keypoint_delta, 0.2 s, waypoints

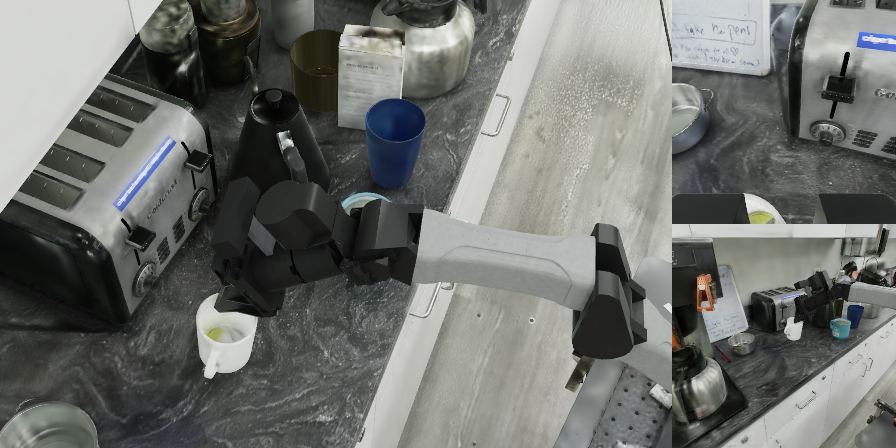R -124 954 593, -84 53 11, 16 5 99, 10. Camera 1072, 1 80 60, 100 -1 0

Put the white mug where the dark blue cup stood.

R488536504512515507509514488
